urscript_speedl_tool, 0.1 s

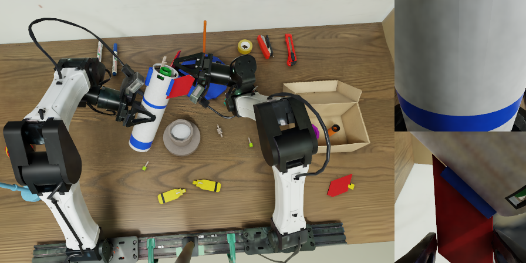R -57 620 421, -98 -12 15, 10 -98 -15, 44. L -135 673 309, 90 43 -8, 16 -50 -85, 69. Camera 835, 0 94 34, 100 0 0

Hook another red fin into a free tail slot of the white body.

speedl(in_tool([-0.001, 0.003, 0.001, 0.00, 0.00, 0.00]), a=5) # right
rq_move(255) # right
speedl(in_tool([0.001, 0.003, -0.002, 0.00, 0.00, 0.00]), a=5) # left
rq_move(181) # left
